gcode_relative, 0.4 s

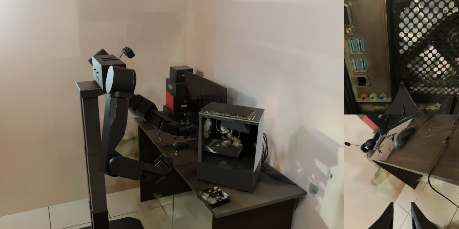R 263 -90 84, 48 84 -25, 53 -51 -68, 20. L 467 -112 232, 67 -74 3, -74 -67 0, 0. Camera -334 -1645 967, 35 87 -34, 93 -37 0

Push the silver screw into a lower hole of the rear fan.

T1 G91 G1 X0.0 Y0.0 Z0.0 A0.0 B0.0 C0.0 S20.0
T2 G91 G1 X0.5 Y0.0 Z0.4
